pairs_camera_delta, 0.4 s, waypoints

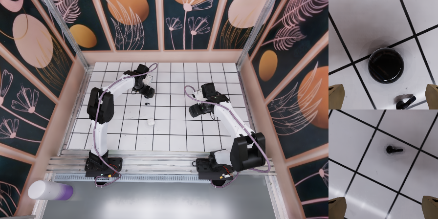R 196 0 944, -15 13 98, 91 -37 19, 72. L -123 -111 1083, 16 22 96, 90 37 -23, 75. Camera 947, -2 -49 -87

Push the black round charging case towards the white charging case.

R: position x=-1 y=+0 z=+1 rotation rx=+0.2 ry=-0.3 rz=-0.1 grip=+1 | L: position x=+4 y=+2 z=+17 rotation rx=+0.4 ry=+0.1 rz=-0.1 grip=+1
